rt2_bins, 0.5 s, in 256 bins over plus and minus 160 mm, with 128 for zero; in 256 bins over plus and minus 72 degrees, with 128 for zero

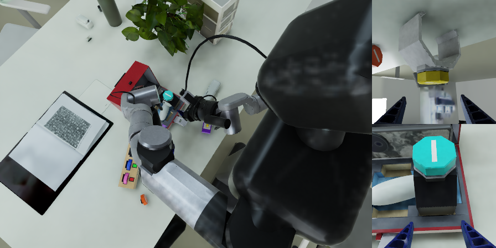R 358 -71 58, 78 4 -63, 4 -100 -1, 55. L 265 194 116, -60 48 -64, -63 -78 1, 64. Camera 154 190 918, 15 -22 -96, -83 -56 0

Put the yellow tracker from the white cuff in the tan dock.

0 128 128 128 128 128 128 119 121 134 122 128 128 128 96
